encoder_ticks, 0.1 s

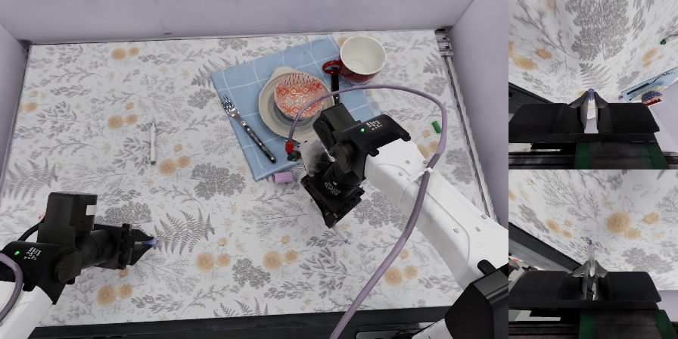R joints 22 108 84 -71 -16 -16, 257 -160 83, -18 20 -96, 58 -77 -27, 11. L joints -9 71 43 -48 7 -89, 227 215 71, 23 -15 -96, 96 -15 25, 11. Camera 146 1 746, 32 -2 -95, -4 -100 0
2298,3276,2998,1237,1871,1868,11,1950,2857,2539,1504,2126,1033,11

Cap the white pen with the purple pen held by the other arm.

2358,3293,3044,1209,1774,1934,0,1920,2845,2543,1604,2164,1078,0
